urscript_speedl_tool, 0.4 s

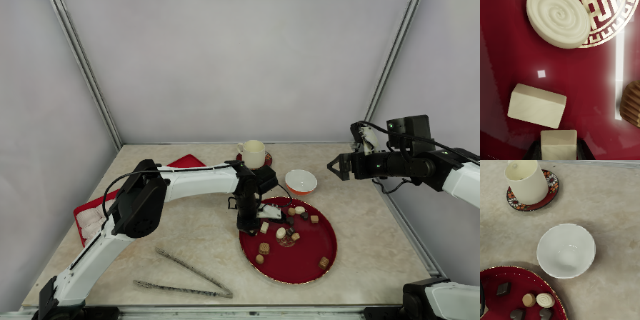R 293 428 489, -38 62 69, 92 17 35, 90. L 37 649 428, 17 99 -2, -7 -1 -100, 27. Camera 666, 0 64 77, 100 1 0

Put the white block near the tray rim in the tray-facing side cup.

speedl(in_tool([0.000, 0.000, 0.000, 0.00, 0.00, 0.00]), a=5) # right
rq_move(0) # right
speedl(in_tool([0.007, -0.001, -0.097, 0.00, -0.01, 0.00]), a=5) # left
rq_move(189) # left
